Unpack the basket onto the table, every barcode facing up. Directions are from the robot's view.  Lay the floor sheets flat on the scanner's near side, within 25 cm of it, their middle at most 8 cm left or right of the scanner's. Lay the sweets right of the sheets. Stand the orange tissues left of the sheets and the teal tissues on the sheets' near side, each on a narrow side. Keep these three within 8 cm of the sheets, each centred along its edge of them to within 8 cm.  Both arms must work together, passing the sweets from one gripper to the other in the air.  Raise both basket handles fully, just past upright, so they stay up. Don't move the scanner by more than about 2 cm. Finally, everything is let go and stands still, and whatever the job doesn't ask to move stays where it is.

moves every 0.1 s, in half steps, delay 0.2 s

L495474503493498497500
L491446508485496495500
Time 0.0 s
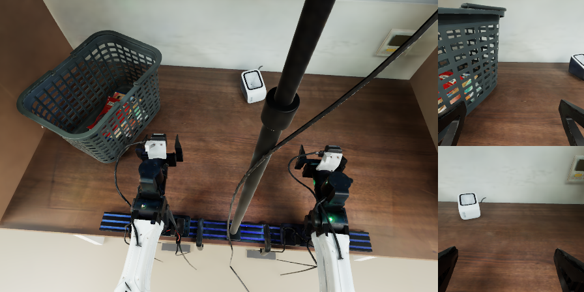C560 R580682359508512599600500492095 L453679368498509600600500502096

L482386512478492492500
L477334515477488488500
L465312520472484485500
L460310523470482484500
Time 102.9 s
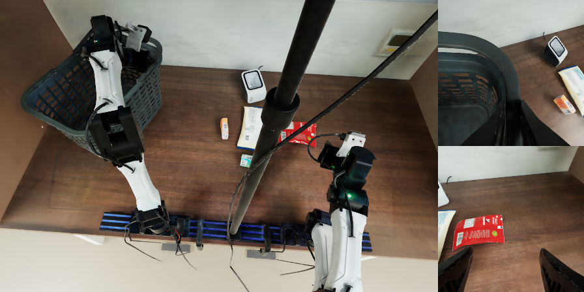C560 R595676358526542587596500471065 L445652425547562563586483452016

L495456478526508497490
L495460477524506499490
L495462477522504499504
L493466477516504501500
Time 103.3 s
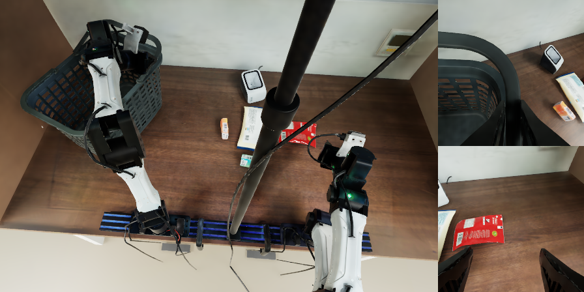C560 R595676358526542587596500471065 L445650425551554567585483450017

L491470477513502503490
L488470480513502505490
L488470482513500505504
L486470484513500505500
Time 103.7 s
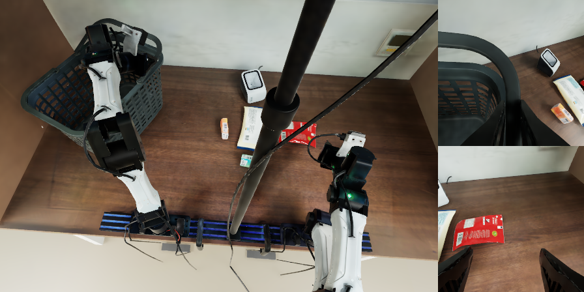C560 R595676358526542587596500471065 L446649424553550568584482448016

L486470484511500506500
L487472486511500506490
L485472487512500508504
L487472488512500508500
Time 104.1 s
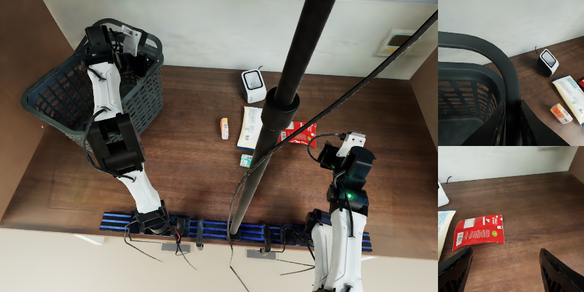C560 R595676358526542587596500471065 L446649423554549569583482448016

L488472492510498508500
L489474494509498506490
L491476498509498506490
L496476499507498505504
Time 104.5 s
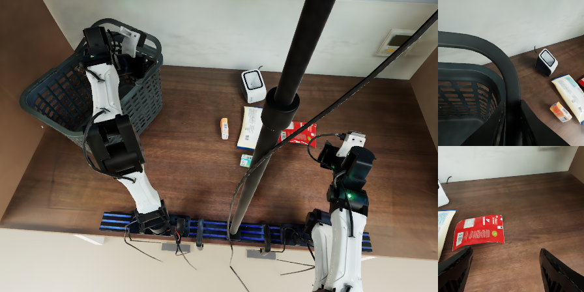C560 R595676358526542587596500471065 L445649422554549569583483447016

L500478500507500505500
L502480500507500503500
L502482502507500503500
L502482502504502501490
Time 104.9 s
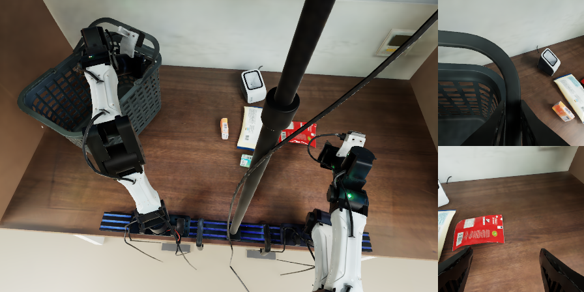C560 R595676358526542587596500471065 L444648421552549570584485448016

L504484501
L504486501504502501504
L504486501
L504486501
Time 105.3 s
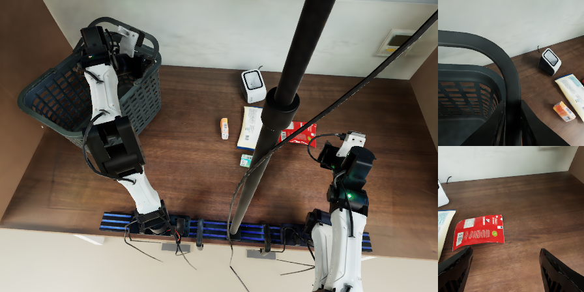C560 R595676358526542587596500471065 L444648421552549570584485448016

L502486502504502499490
L504488501
L504488501504502499504
L504490501
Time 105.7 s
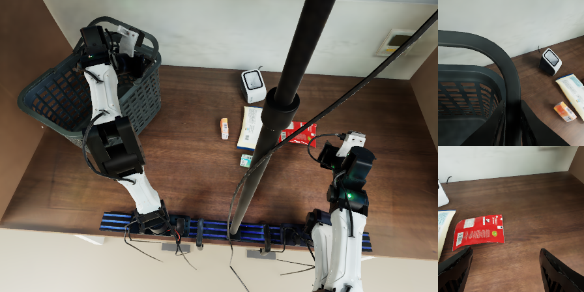C560 R595676358526542587596500471065 L443648421551549570584486448016

L504490501
L506494499502502498490
L506498499
L506500499500502498504
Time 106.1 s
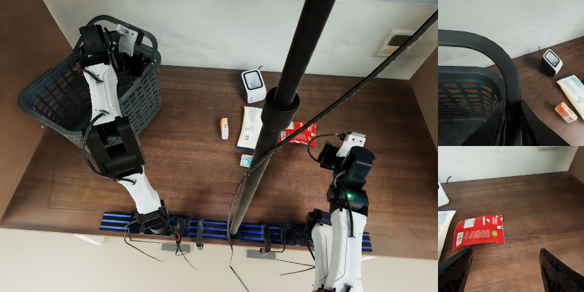C560 R595676358526542587596500471065 L443646421551549571585487448017

L506500499
L506500499
L506500499500502498490
L504500499
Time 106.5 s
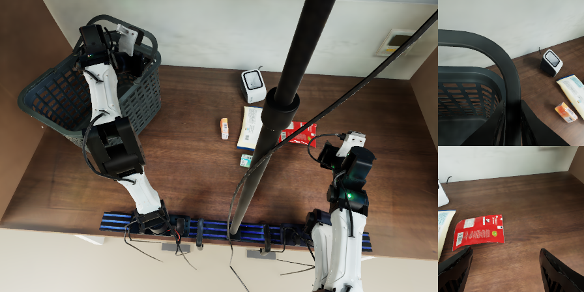C560 R595676358526542587596500471065 L443646421551549571585487448016

L504500499500502498504
hold
hold
L502500500500502498530
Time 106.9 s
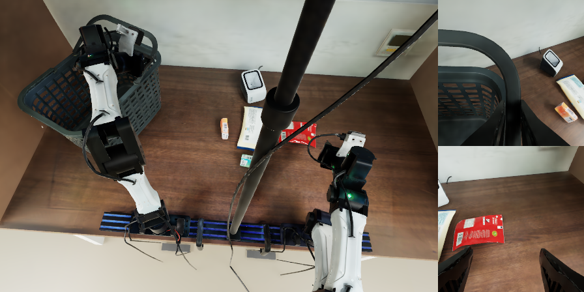C560 R595676358526542587596500471065 L443646421551549571585487448016

L502500500500500498529
L498514498493498497515
L491544504485494497500
L488554509483492497500
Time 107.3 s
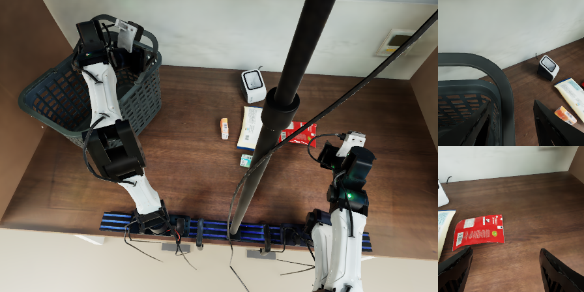C560 R595676358526542587596500471065 L445640421553543573583492444044

L488554511483492497500
L474544503495482513500
L462530496507470531500
L454498483520462545500
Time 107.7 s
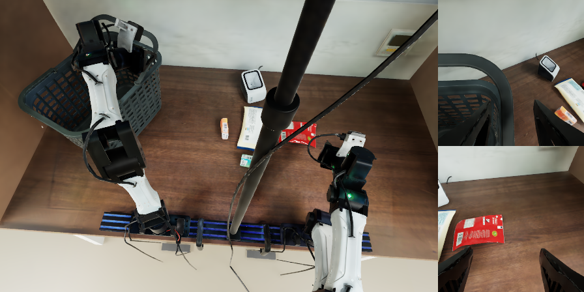C560 R595676358526542587596500471065 L444641421552544573584492446044

L453458471530458553500
L462450463530454563500
L465468462525446568500
L480492463517442572500
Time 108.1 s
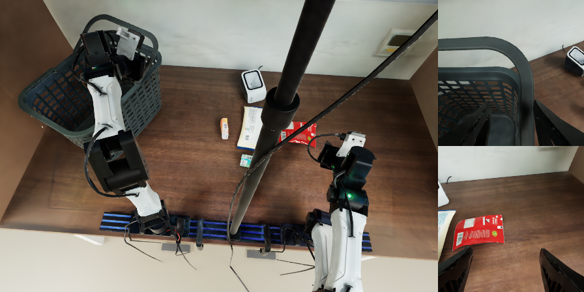C560 R595676358526542587596500471065 L438643419529545584591514461044

L486504464512436575500
L496508472505438571500
L498506480500438566500
L496502493497442556500
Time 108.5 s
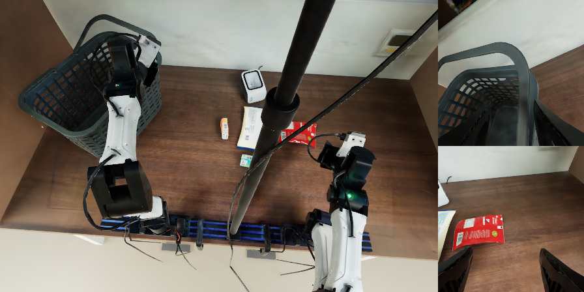C560 R595676358526542587596500471065 L442641415496539592586548483044

L497498503498446547500
L490506522497456535500
L489496535500466527500
L478482539506476517500
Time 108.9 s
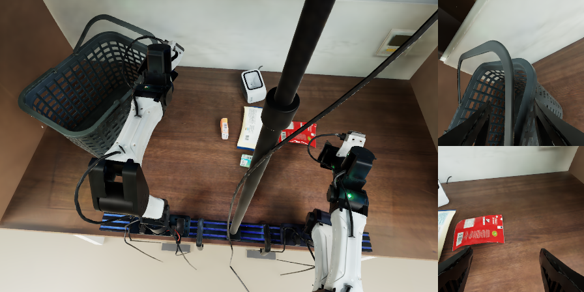C560 R595676358526542587596500471065 L448645416467537587572570498044

L474480542509484512500
L466490540506488507500
L459500539501490506500
L459490529504490501500
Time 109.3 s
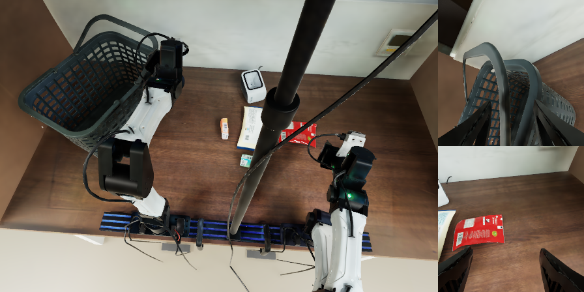C560 R595676358526542587596500471065 L447647423456534583565576503044

L468478523509492496500
L481464506517490484496
L485460495523488473500
L484456481528484459500
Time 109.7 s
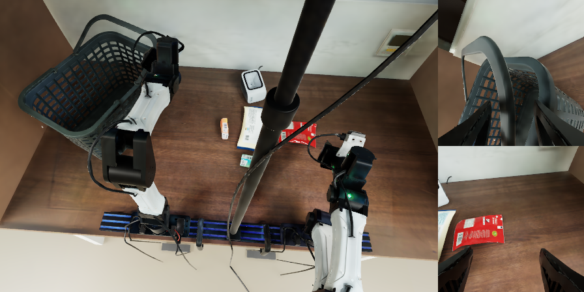C560 R595676358526542587596500471065 L442649427452535581564576505044

L480448472532480450500
L476426462539476443500
L475410458546474437500
L472408453549472434500
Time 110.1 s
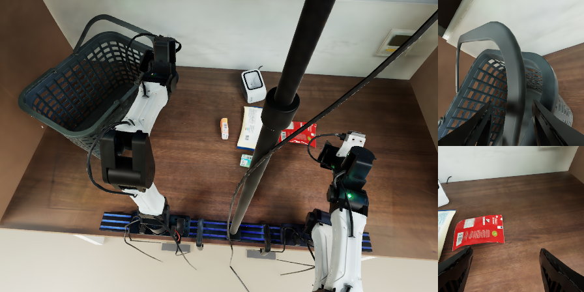C560 R595676358526542587596500471065 L440650424452539579575564514041

L469412449549470432500
L459414443551468434500
L452416439552464436500
L450432437549466443500
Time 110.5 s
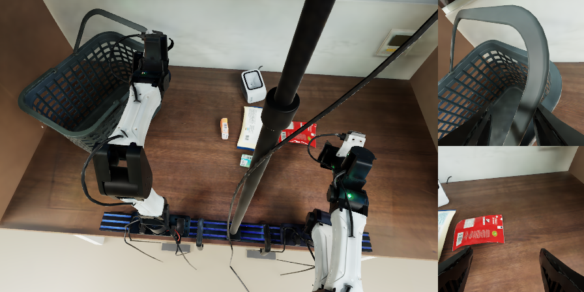C560 R595676358526542587596500471065 L438644418456542579588535530041

L454450438545468450500
L462470445536472458500
L466482454529476465500
L470488463521480475500
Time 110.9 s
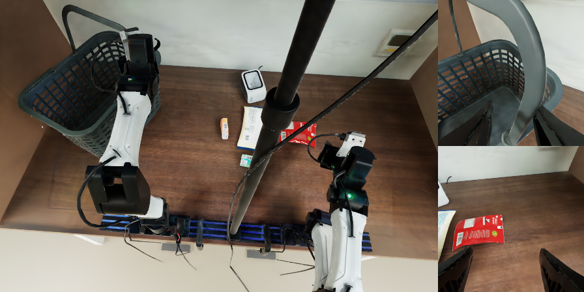C560 R595676358526542587596500471065 L432636410456539581588503547041

L471490469517482482500
L477490476512486489500
L477490480509488494500
L478490484508490498500
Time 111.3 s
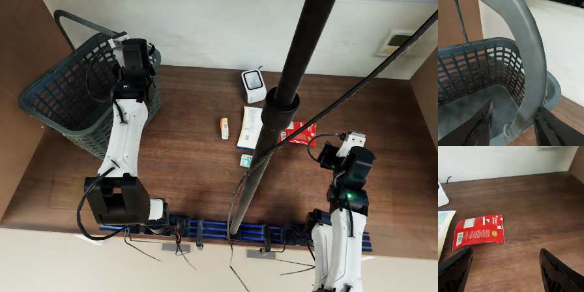C560 R595676358526542587596500471065 L430636406456538581585488552041

L480490484506490499500
L483490485506490501500
L483490485506490501500
L483490487504492501500
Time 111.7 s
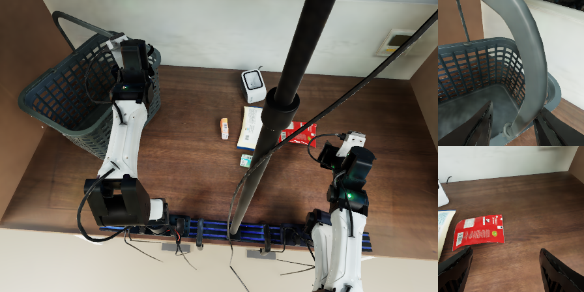C560 R595676358526542587596500471065 L430636405456538581584485553041

L488492490502494502500
L493494495
hold
hold
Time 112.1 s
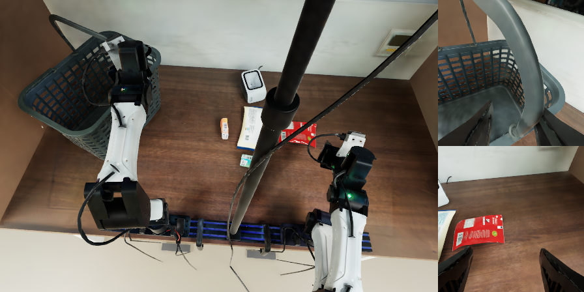C560 R595676358526542587596500471065 L428635404453536580582485555041

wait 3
L499502496503498495500
L496502491506496491500
L496502493506496491500
L499502494505498493500
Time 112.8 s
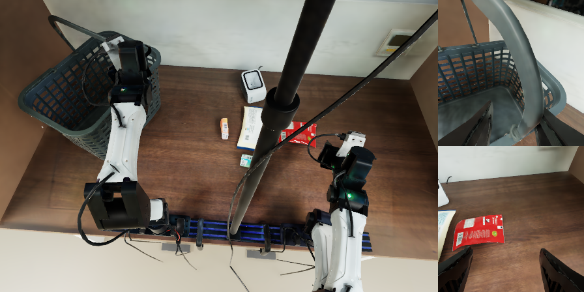C560 R595676358526542587596500471065 L427635403452536580581484556041

L513494493498502500500
L529486490495504507500
L541476471495504507500
L548464457499502506500
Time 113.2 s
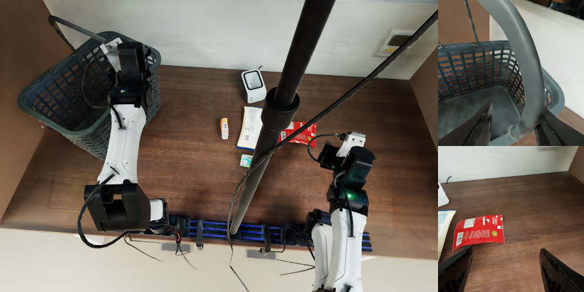C560 R595676358526542587596500471065 L427635402452536580580481557041

L548450447505502503500
L544446446506502501500
L507462447501496494500
L475478450493492487500
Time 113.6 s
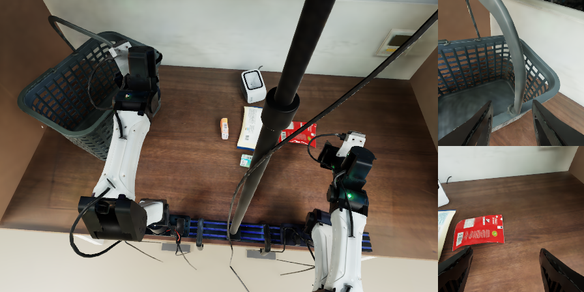C560 R595676358526542587596500471065 L434633395452538579581486557041

L438494439481484477500
L413502428475480469500
L401504429472480463500
L399512438467484460500
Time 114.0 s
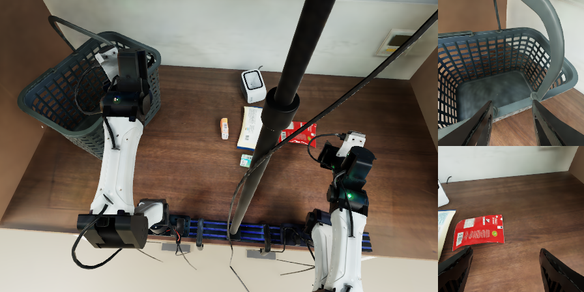C560 R595676358526542587596500471065 L426632382445549568574489567041

L397526450461488459491
L395532457457492460491
L396540465455496462487
L395544469456496464491
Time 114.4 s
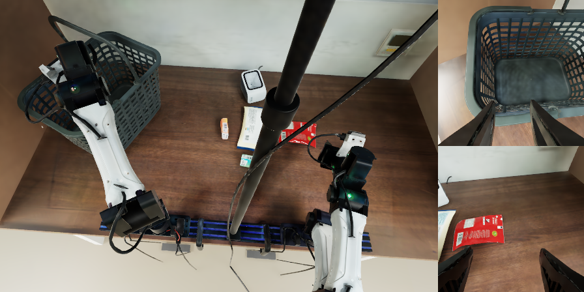C560 R595676358526542587596500471065 L403634365444572541553493584035

L426552487466502474495
L453558500478506482500
L487554507490510490500
L498558509496510491500
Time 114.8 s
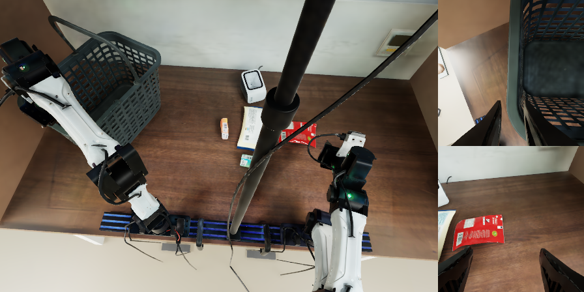C560 R595676358526542587596500471065 L386642357456588516544506590024

L506544509496508493500
L511518504501508494500
L511500506503508497500
L511498506503508497500
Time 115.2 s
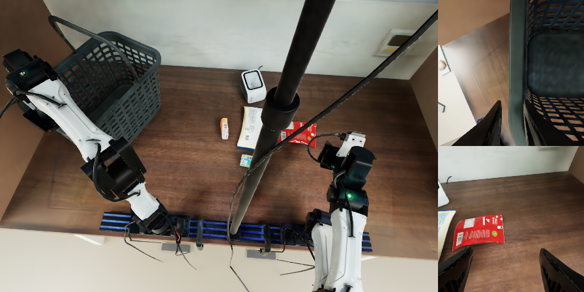C560 R595676358526542587596500471065 L384651357459590513545508589024

L510502508503506497500
L510504508503506495500
L508504507501506496500
L507502505
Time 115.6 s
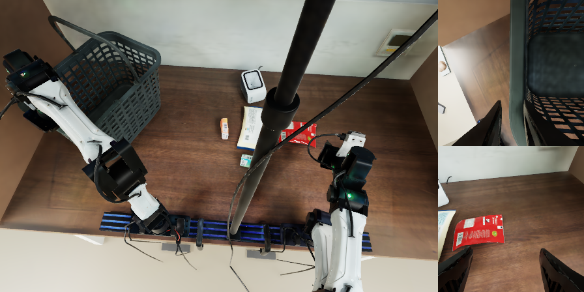C560 R595676358526542587596500471065 L384650357458590514546508588024

L505502503
hold
hold
hold
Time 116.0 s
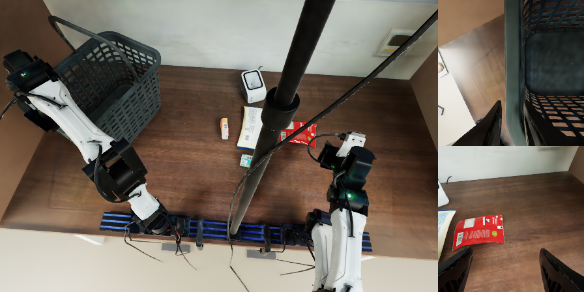C560 R595676358526542587596500471065 L385651357460590515548507587024

L496506501
L492510502498498498500
L488516502495496497500
L484520503495496495500
L481526506494496493500
L479528508494496493500
L483526506494496493500
L486522503495496495500
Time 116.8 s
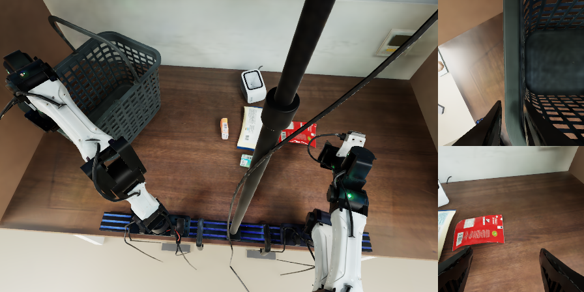C560 R595676358526542587596500471065 L384652358461591514548507587024

L488520502495496495500
L488522501495496495500
L488522502495496495500
L490518500495496495500
